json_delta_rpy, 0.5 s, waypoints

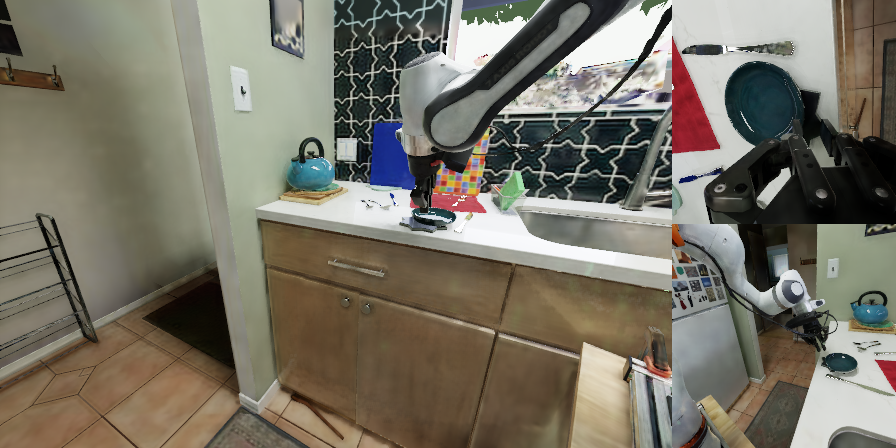R 521 -184 78, 7 -42 -90, -16 89 -43, 25. Camera 213 455 263, 67 -66 -33, -70 -71 0

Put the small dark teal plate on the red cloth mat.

{"arm": {"position": {"x": 2.8, "y": -22.2, "z": -46.3}, "rotation": {"roll": 0.1, "pitch": 0.0, "yaw": 0.0}, "grip": 0.28}}
